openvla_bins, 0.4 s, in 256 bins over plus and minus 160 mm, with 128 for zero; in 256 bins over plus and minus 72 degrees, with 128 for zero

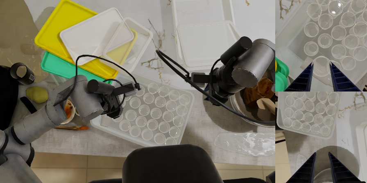R 240 11 922, -26 30 92, 10 -94 34, 33. L -67 44 1000, 35 9 93, 36 91 -22, 40. Camera 1068, 0 -23 -97

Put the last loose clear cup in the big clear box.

128 128 128 128 128 128 80 128 132 142 128 128 128 95
